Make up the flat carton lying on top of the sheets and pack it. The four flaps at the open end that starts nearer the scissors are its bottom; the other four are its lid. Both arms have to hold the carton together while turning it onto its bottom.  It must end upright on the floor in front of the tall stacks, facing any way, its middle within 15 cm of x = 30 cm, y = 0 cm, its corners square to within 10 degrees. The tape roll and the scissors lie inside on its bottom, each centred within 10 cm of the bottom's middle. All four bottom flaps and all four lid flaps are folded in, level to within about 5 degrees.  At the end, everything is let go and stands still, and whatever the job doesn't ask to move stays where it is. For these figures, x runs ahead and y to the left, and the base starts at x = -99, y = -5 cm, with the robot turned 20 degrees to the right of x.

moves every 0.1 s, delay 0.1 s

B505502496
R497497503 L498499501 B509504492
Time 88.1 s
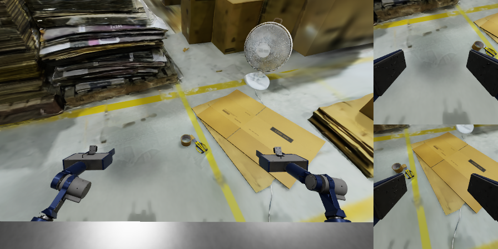C549 R598683368499566575600499503086e603634238 L402683368498565576600500502087e400634238 E500548

R497497503 L498499501 B513506490
R498498502 B516508487
R498498501 B517509487
R498498501 B517509487
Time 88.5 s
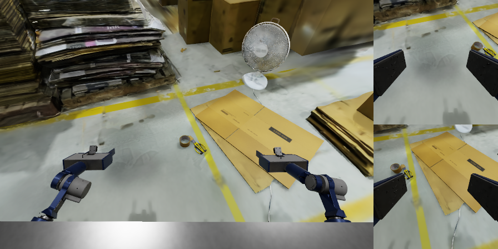C549 R598684368499566575600499503086e603634237 L402683368498565576600500502087e400634237 E500548

R499498501 B518509486
B518508486
B518508486
B517508487
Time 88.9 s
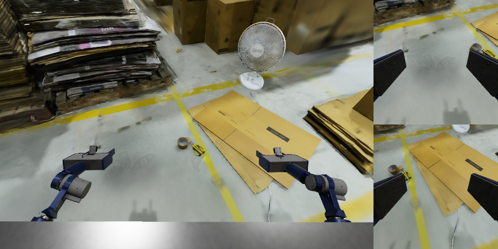C549 R598684368499566575600499503086e603634237 L402683368498565576600500502087e400634237 E500548

B517508487
B517508487
B517508486
B517509486
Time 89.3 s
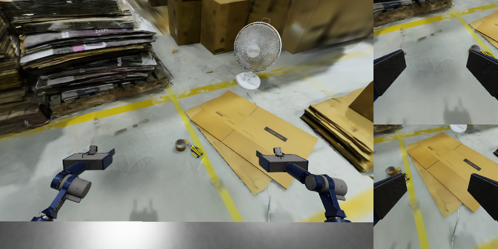C549 R598684368499566575600499503086e603634237 L402683368498565576600500502087e400634237 E500548

B517509487
B517509487
B517509487
B517508486
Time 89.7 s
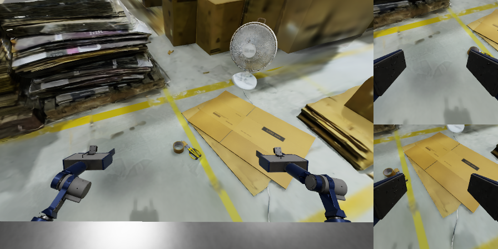C549 R598684368499566575600499503086e603634237 L402683368498565576600500502087e400634237 E500548

B517508486
B517508487
B517508487
B517509487
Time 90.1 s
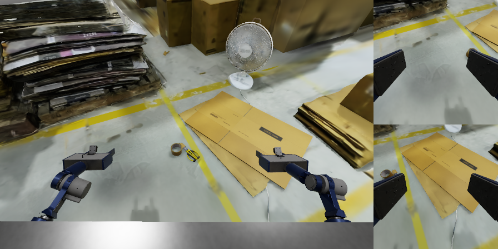C549 R598684368499566575600499503086e603634237 L402683368498565576600500502087e400634237 E500548

B517509486
B517509486
B518509486
B518508486
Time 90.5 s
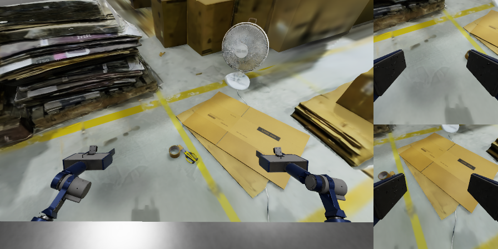C549 R598684368499566575600499503086e603634237 L402683368498565576600500502087e400634237 E500548

B518508487
B517508487
B517509487
B517509487
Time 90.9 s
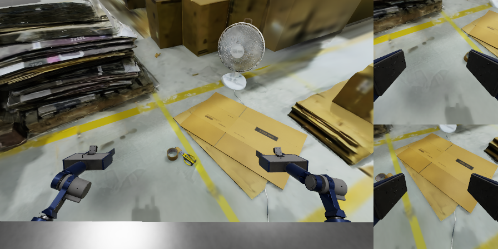C549 R598684368499566575600499503086e603634237 L402683368498565576600500502087e400634237 E500548

B517509486
B517509486
B517508486
B517508487
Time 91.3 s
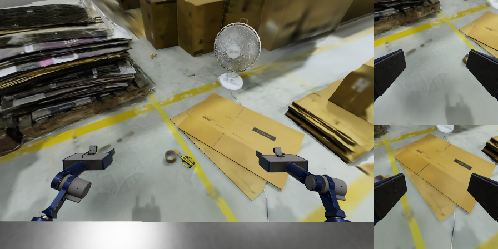C549 R598684368499566575600499503086e603634237 L402683368498565576600500502087e400634237 E500548

B517508487
B517509487
B517509486
B517509486
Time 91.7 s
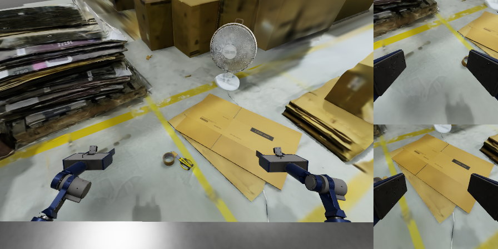C549 R598684368499566575600499503086e603634237 L402683368498565576600500502087e400634237 E500548

B517509487
B517508487
B517508487
B517508486
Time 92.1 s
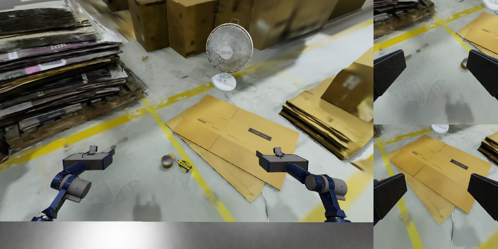C549 R598684368499566575600499503086e603634237 L402683368498565576600500502087e400634237 E500548

B517509486
B517509486
B517509487
B517509487
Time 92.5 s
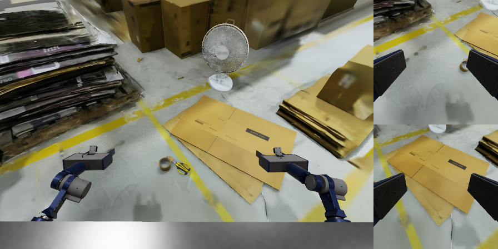C549 R598684368499566575600499503086e603634237 L402683368498565576600500502087e400634237 E500548

B517509487
B517509487
B517509486
B517508486
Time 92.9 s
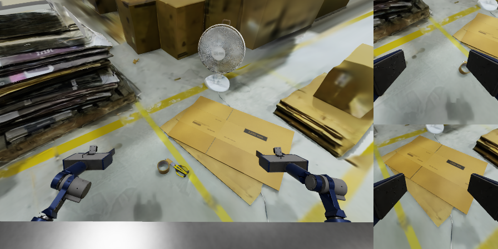C549 R598684368499566575600499503086e603634237 L402683368498565576600500502087e400634237 E500548

B517508486
B517508486
B517509487
B517509487
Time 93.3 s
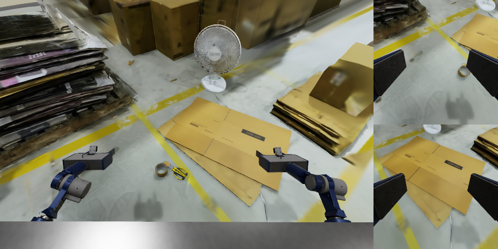C549 R598684368499566575600499503086e603634237 L402683368498565576600500502087e400634237 E500548

B517509487
B517509487
B517509486
B517509486
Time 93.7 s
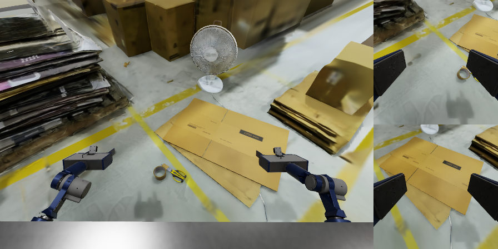C549 R598684368499566575600499503086e603634237 L402683368498565576600500502087e400634237 E500548

B517509487
B517508487
B517508487
B517508486
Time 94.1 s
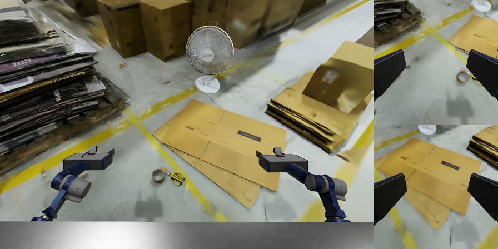C549 R598684368499566575600499503086e603634237 L402683368498565576600500502087e400634237 E500548

B517509486
B517509486
B517509486
B517509487
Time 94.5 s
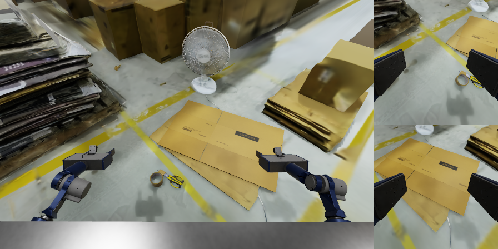C549 R598684368499566575600499503086e603634237 L402683368498565576600500502087e400634237 E500548

B517509487
B517509487
B517509487
B517509486
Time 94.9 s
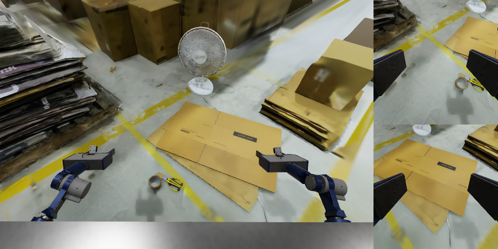C549 R598684368499566575600499503086e603634237 L402683368498565576600500502087e400634237 E500548

B517509486
B517509486
B517508486
B517508487
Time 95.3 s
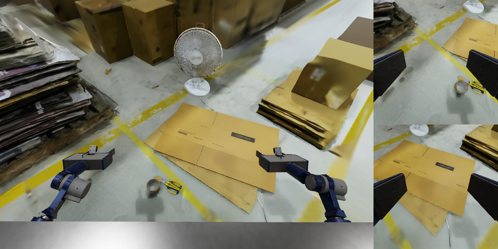C549 R598684368499566575600499503086e603634237 L402683368498565576600500502087e400634237 E500548

B517508487
B517508487
B517508487
B517508487
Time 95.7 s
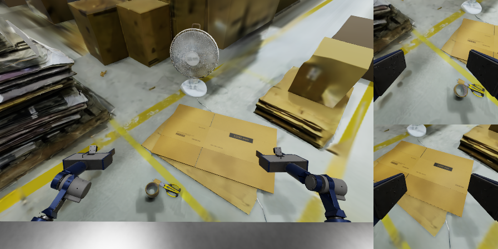C549 R598684368499566575600499503086e603634237 L402683368498565576600500502087e400634237 E500548

B517508486
B517508486
B517508486
B518508487
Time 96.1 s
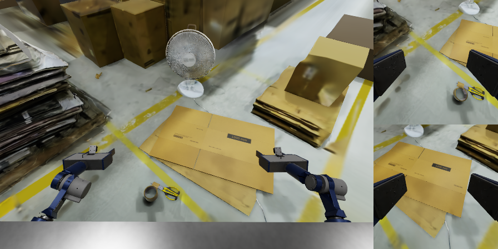C549 R598684368499566575600499503086e603634237 L402683368498565576600500502087e400634237 E500548

B518507487
B518507487
B518507486
B517508486
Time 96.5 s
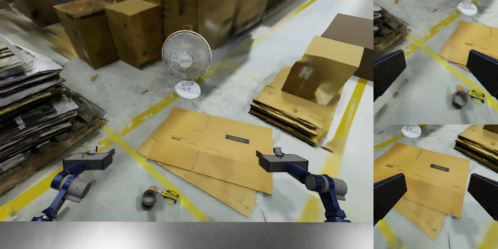C549 R598684368499566575600499503086e603634237 L402683368498565576600500502087e400634237 E500548

B517508487
B517508487
B517508487
B518508486
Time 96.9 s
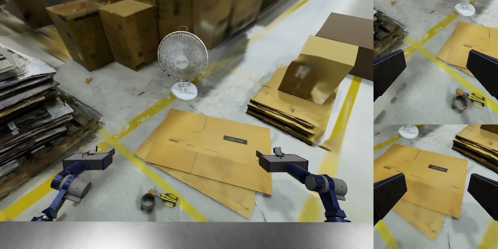C549 R598684368499566575600499503086e603634237 L402683368498565576600500502087e400634237 E500548

B518508486
B518507486
B518507487
B517507487
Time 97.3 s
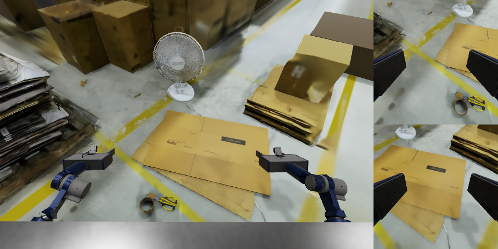C549 R598684368499566575600499503086e603634237 L402683368498565576600500502087e400634237 E500548

B517508487
B517508486
B517508486
B518508486
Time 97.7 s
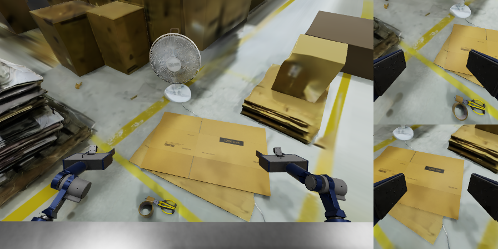C549 R598684368499566575600499503086e603634237 L402683368498565576600500502087e400634237 E500548

B518508486
B518508487
B518508487
B517508487
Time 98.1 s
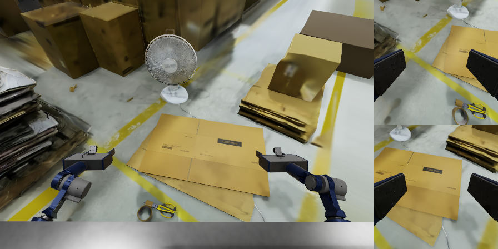C549 R598684368499566575600499503086e603634237 L402683368498565576600500502087e400634237 E500548

B517508486
B517507486
B517507486
B518507486
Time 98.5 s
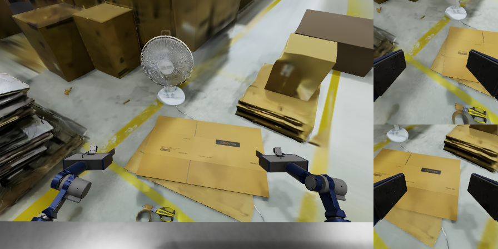C549 R598684368499566575600499503086e603634237 L402683368498565576600500502087e400634237 E500548

B518508487
B518508487
B518508487
B517508487
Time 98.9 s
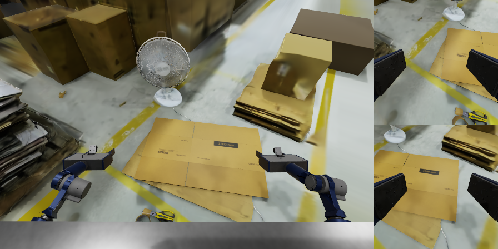C549 R598684368499566575600499503086e603634237 L402683368498565576600500502087e400634237 E500548

B517508486
B517508486
B517508486
B518508487
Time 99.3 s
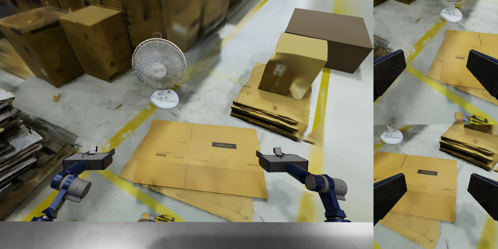C549 R598684368499566575600499503086e603634237 L402683368498565576600500502087e400634237 E500548

B518508487
B518508487
B518508486
B517508486
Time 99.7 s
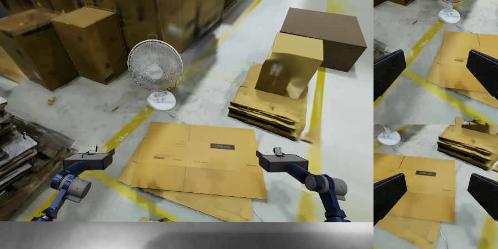C549 R598684368499566575600499503086e603634237 L402683368498565576600500502087e400634237 E500548

B513506490
B508503494
hold
hold
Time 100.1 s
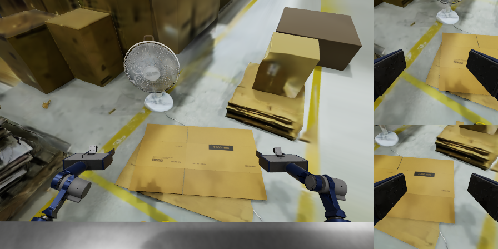C549 R598684368499566575600499503086e603635237 L402683368498565576600500502087e400635237 E500548

hold
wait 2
R500507500e500507500 L500507500e500507500
R500515500e500514500 L500514499e500514499
R500518500e500518500 L500518499e500518499
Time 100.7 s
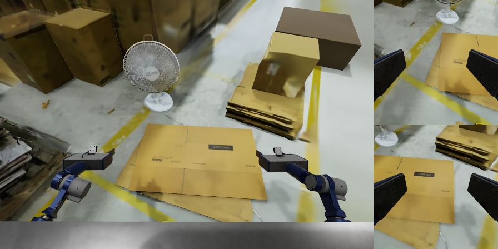C549 R598683368499565576600499503086e603634237 L402683368498565576600500502087e400634237 E500548

R500518500e500518500 L500518500e500518500
R500518500e500518500 L500518500e500518500
R500518500e500518500 L500518500e500518500
R500518500e500518500 L500518500e500518500
